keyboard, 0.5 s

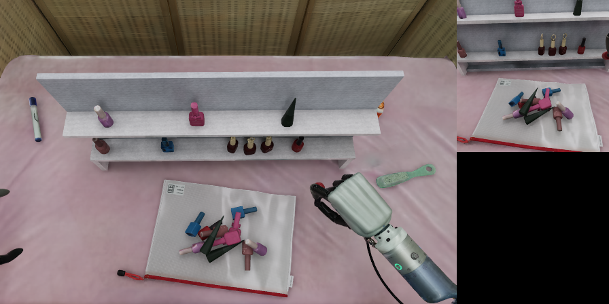R 183 684 158, -70 71 3, -52 -54 66, 10, tips -25 97 107, -47 113 131, -43 80 86, -55 81 70, -70 83 57. L -403 629 100, 56 70 45, -11 -48 87, 101, tips 10 69 140, 18 160 137, 25 80 89, 38 82 73, 54 83 61. Camera 857, 0 93 36, 100 0 0

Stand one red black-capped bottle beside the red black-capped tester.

R> d11 f6 w23 k5 e18 j11 x10 L> x1
